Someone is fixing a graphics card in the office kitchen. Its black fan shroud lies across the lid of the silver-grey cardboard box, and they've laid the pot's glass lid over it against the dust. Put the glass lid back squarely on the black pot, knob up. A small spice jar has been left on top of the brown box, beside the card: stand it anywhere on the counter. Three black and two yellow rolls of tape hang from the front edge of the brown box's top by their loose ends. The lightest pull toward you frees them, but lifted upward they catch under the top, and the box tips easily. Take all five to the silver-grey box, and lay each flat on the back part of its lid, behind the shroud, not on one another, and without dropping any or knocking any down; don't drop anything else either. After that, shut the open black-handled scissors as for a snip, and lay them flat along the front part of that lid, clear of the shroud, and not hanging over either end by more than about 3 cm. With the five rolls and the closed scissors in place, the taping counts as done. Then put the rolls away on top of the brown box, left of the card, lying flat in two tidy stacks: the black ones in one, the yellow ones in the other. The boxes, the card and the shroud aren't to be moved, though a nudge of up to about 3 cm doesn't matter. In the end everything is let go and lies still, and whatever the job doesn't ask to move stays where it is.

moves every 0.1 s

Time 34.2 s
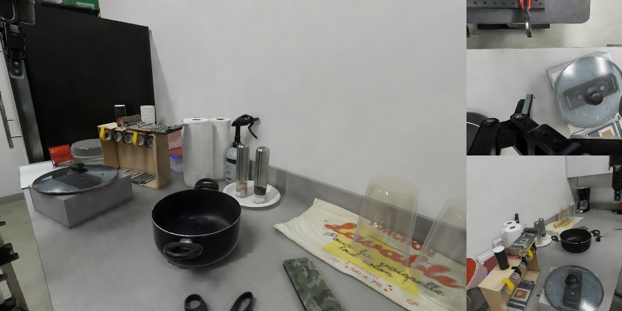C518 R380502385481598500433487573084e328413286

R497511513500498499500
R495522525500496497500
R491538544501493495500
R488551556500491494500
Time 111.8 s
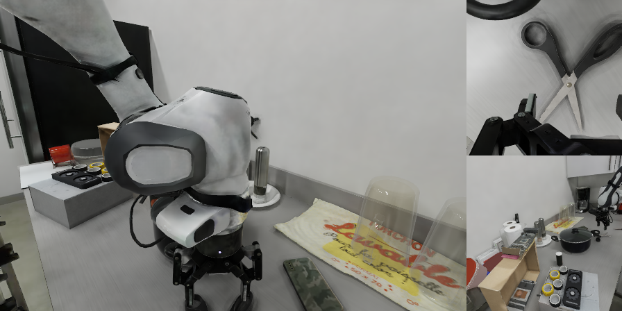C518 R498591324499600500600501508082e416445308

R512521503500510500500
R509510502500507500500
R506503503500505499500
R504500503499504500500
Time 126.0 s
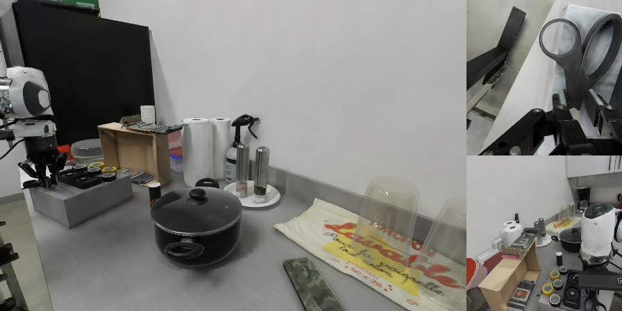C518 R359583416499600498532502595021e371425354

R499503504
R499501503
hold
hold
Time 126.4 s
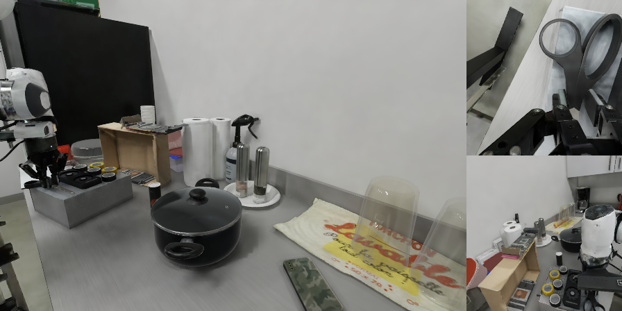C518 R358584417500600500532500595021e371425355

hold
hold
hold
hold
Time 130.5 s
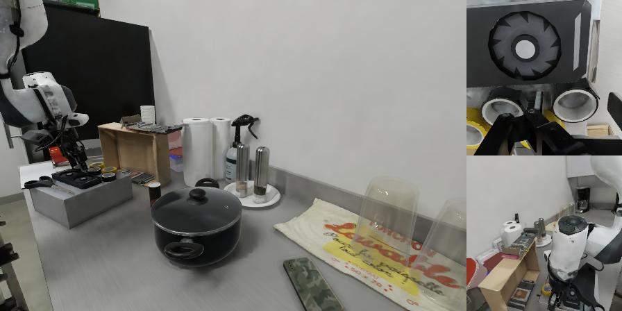C518 R358584454510598517414500551064e375439367

R500500499500500500460
R500500499500500500460
R500500499500500500460
R500500499500500500460
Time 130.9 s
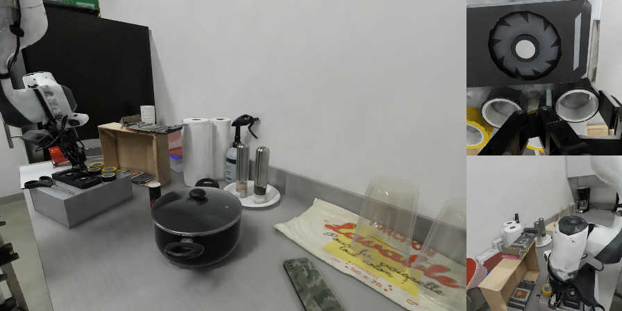C518 R358584454510598517414500551046e375439367

R500500499500500500460
R500487499500500500460
R500474499
R504451506500503500490
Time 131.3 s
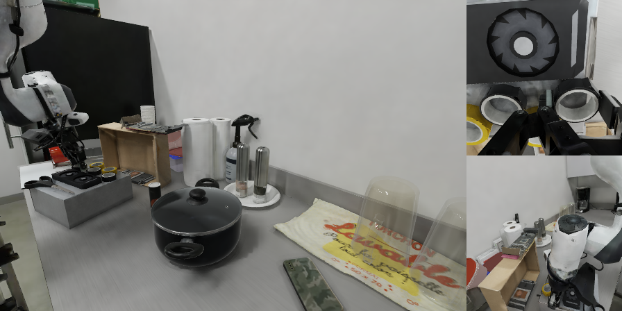C518 R358581455510598518414499552046e374437366

R509432511499506500490
R517418518499510499490
R522413524498513499490
R525415531498515500490
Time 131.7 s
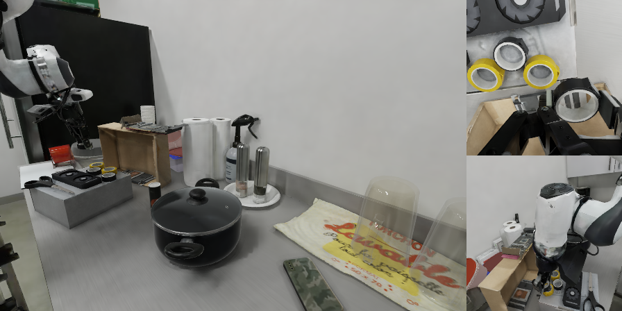C518 R363560464514597518421500562046e373430359

R525420536498516501490
R527438548498517502490
R529455558498518503490
R527479565498517504490e502538540
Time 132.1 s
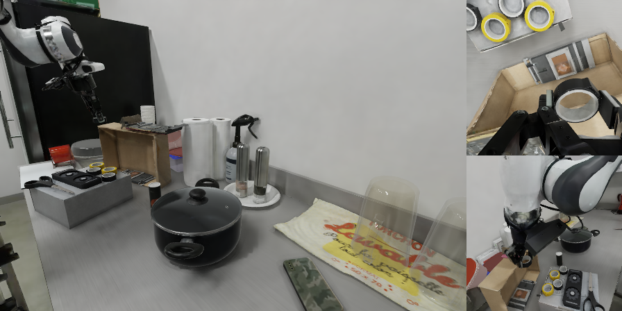C518 R374538477519597515434501575046e371429359

R524499570498516505490e502553552
R518513565498513505490
R514519559498512505490
R509524545498509505490
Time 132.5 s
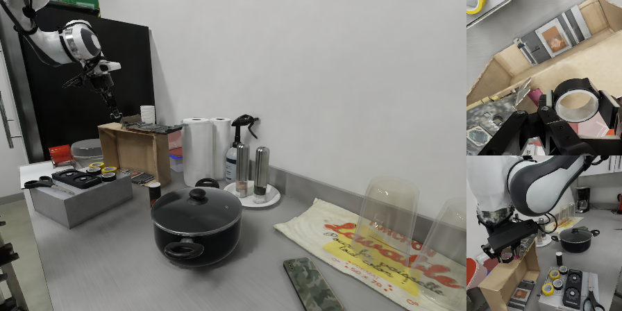C518 R381539494521597513444501583046e371441370

R505525534498506505490
R501525521498504504490
R499523512499502504490
R498515506499501503490
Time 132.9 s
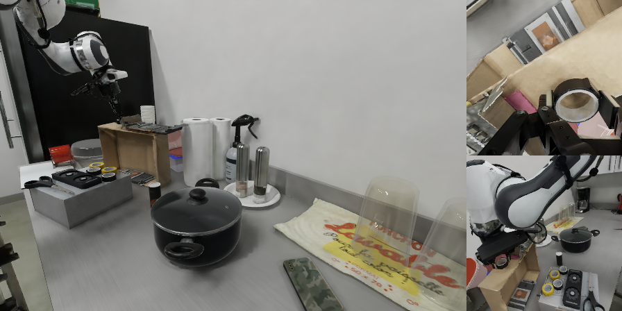C518 R382546500520597511448501585046e371451377

R498508503499501503490
R498502502
R498500501
R497500500
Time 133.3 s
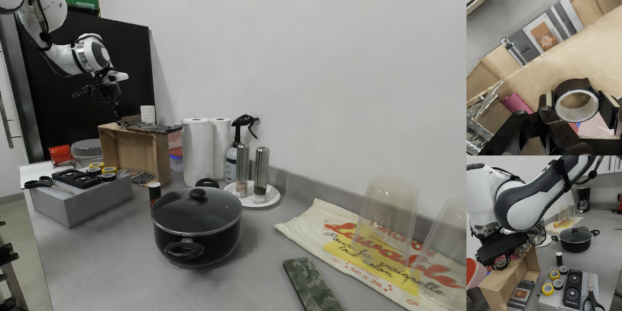C518 R382547501520597511448501586046e371452378

R497501500
R497502499
R497502499
R498501499
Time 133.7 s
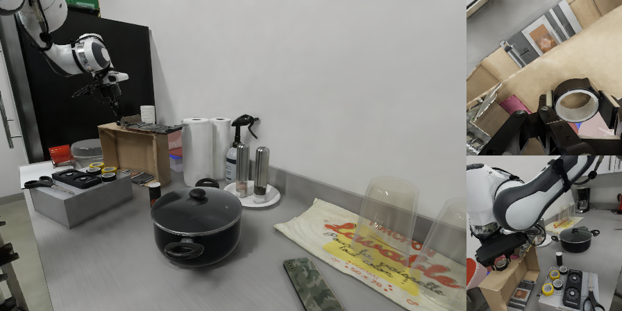C518 R382548501518598511449500586046e371452378

hold
hold
hold
hold
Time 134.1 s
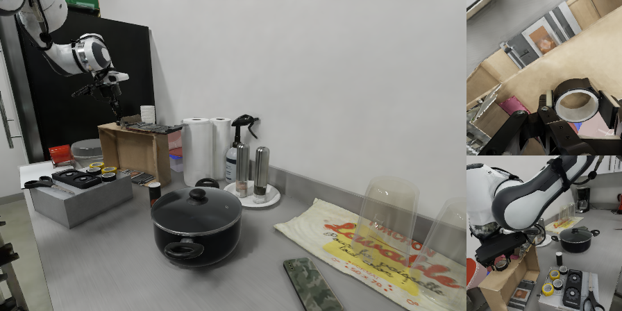C518 R381548501518598510449500586046e371452378

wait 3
R500501500
R500503500
R500504500
R500505500
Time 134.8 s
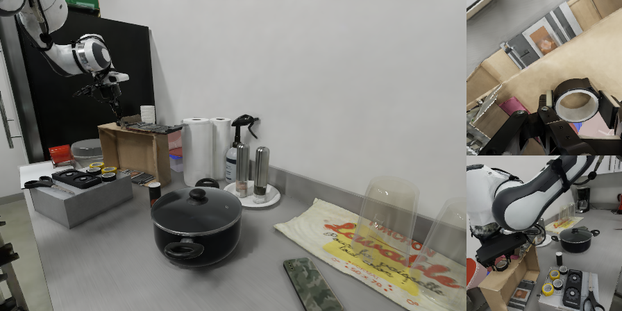C518 R382548501518598510448501586046e371453378

R500504500
R500502501
R500502501501500500518
R500502501501500500518
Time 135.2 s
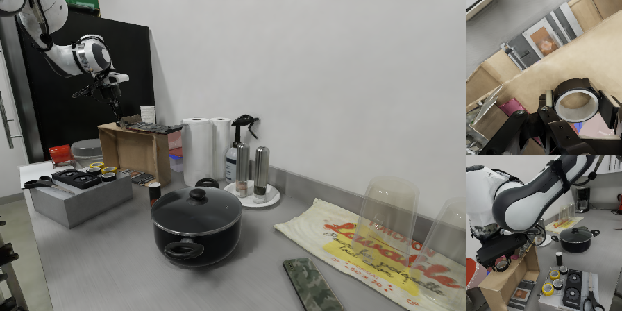C518 R381549501518598510448501586046e371453378

R500490501501500500518
R500478501501499500512
R491474482501488500500
R482473461500476500500
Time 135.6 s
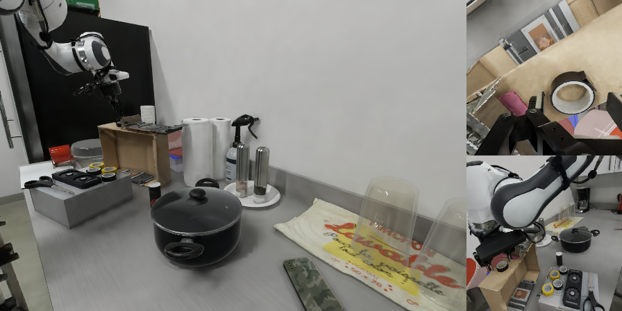C518 R381545501517598511443500582064e371450376

R473480436500464500500
R469488416500456500500
R474506405500450499505
R477524397499446498505
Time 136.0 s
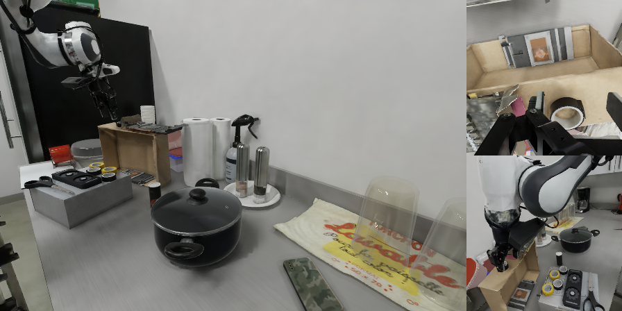C518 R374542487509598518414498551066e376437365

R484548403499445498512
R491559416500446498508e520482467
R497560436502454498511e521498483
R498557453503462498500
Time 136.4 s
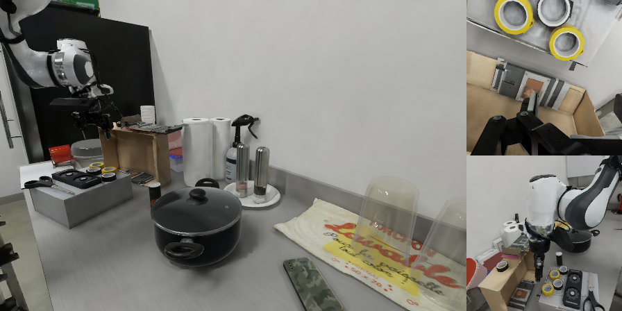C518 R372558467500598518400499507076e382432356

R496548473503474499505
R494542486503484500500
R493531496504491500500
R493524501504494500500
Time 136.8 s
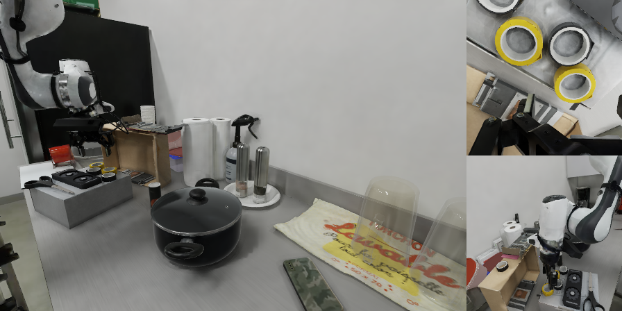C518 R373574458497598517401499487081e387438359

R493517504504496499500
R494513506504497499500
R495512507504498499500
R495512507503499500500
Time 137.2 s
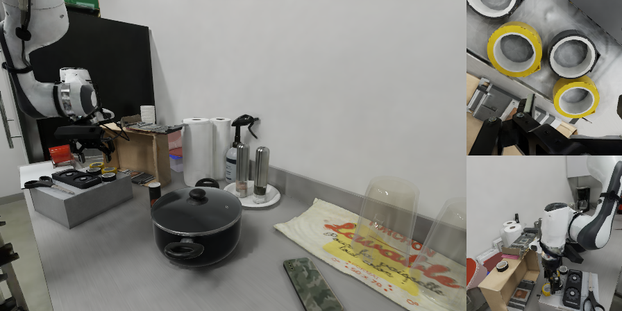C518 R373580458497598517401499485081e387441362

R495512506503500500500
R494512507504500500500
R494508507504500500500
R494503506504499500500
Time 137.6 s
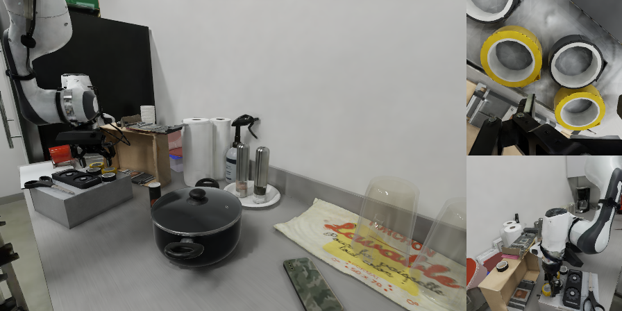C518 R373584458497598517401499485081e388444364

R494499506504499500500
R495496506504500500500
R495496506503500500500
R495496505503500500500
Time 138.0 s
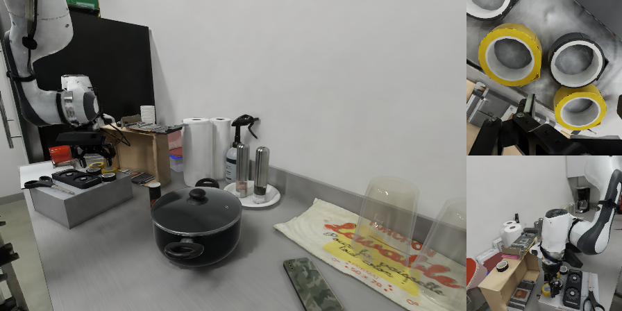C518 R373584459497598518401500485081e388444364

R495497504
R496498502
R497498501
hold
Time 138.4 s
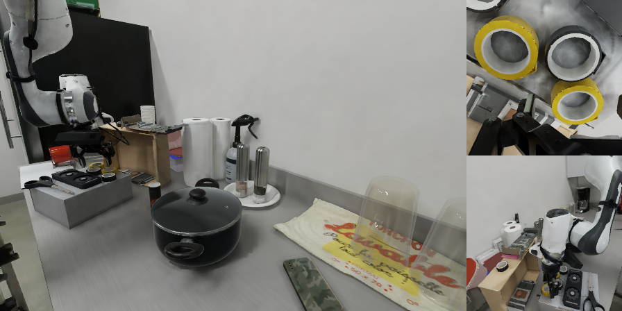C518 R372584460497598520401500484081e388444364

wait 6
R501500498
R501500498
R501500498
hold
hold
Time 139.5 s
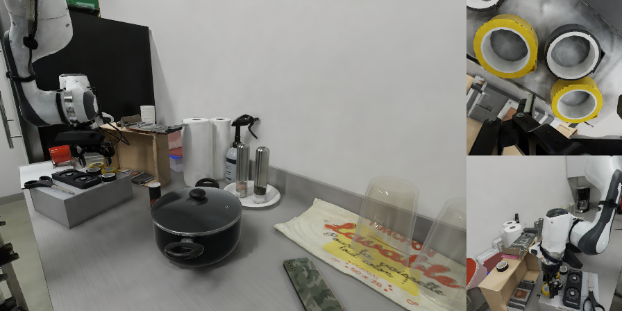C518 R372583460497598520401500485081e388444364

R499501498
R499501498
hold
hold
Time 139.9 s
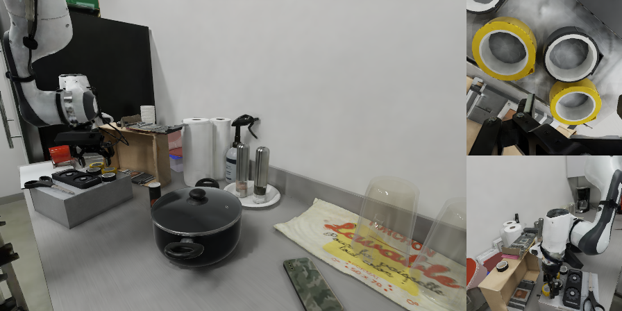C518 R371584460496598520401499485081e388444364

hold
hold
R501500500500500499460
R501500500500500499460
R501500500500500499460
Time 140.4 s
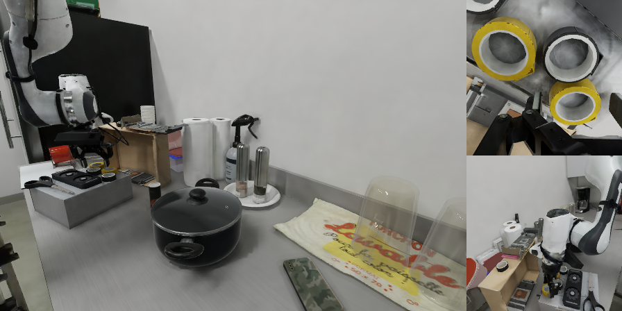C518 R371584460496598520401500484064e388444364

R501500500500500500460
R501500500500500500460
R501500500500500500460
R501487500500500500460
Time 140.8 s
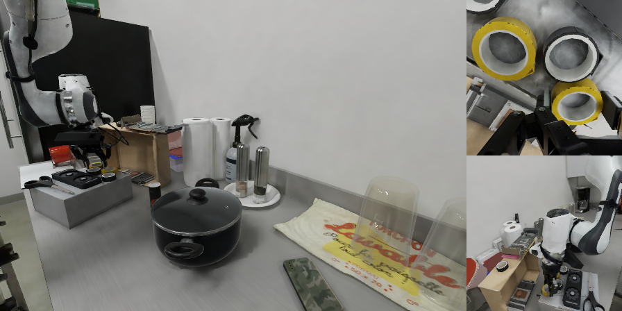C518 R371584460496598520401500484050e388444364

R501475500500500500460
R495454506500507500490
R491437510499514499490
R481425518498526499490
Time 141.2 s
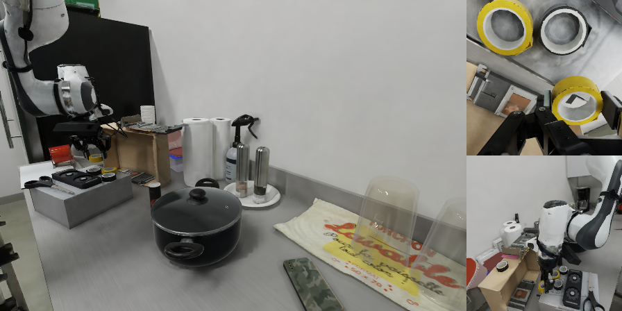C518 R370573464497597522400498492050e386440361

R472420523498534499490
R467419529497540498490
R465421535498543499490
R476431549498548499490
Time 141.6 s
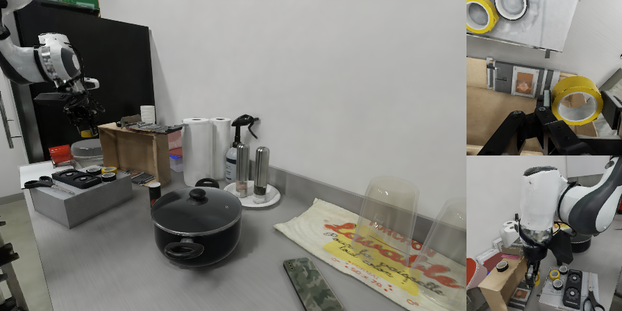C518 R360551473507598520405500531050e373430359

R488443560499551500490
R506467567499548501490
R516488570499543503490
R519508565499535504490
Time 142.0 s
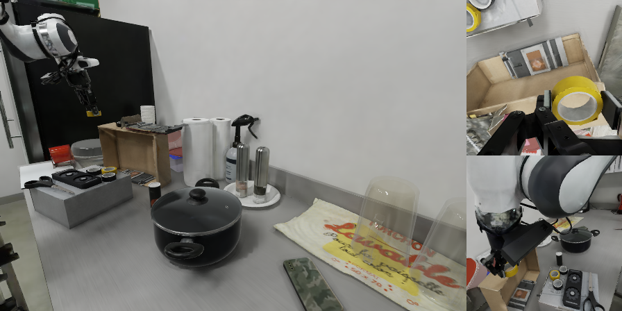C518 R362536489518597516429502571050e365433366

R518519560499529505490e488564553
R510528546498521505490e488557544
R503529534498514504490
R495527522498508503490
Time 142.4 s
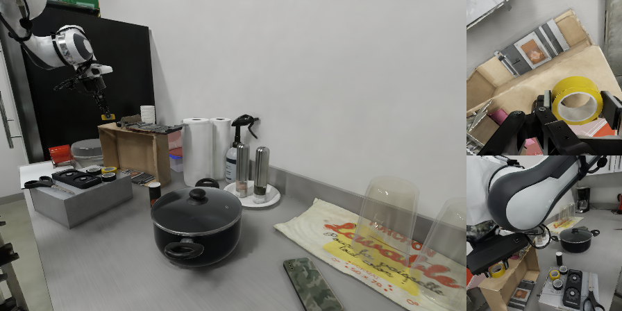C518 R368541500520597513445500584050e363445376

R493524514498504503490
R492516508498502503490
R494509505498502503490
R494504503498501502490
